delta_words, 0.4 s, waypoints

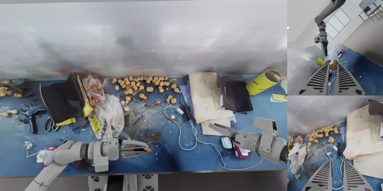R 343 624 132, -46 72 52, 87 48 9, 34. L 2 634 34, 99 10 5, -4 73 -68, 21. Base. Camera 786, 0 90 43, 100 0 0

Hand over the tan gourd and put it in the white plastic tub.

R left 92 up 14 near 31 tipaway 5 ccw 7 tipleft 11 open 1 L left 3 near 8 tipaway 2 cw 3 tipleft 3 close 1
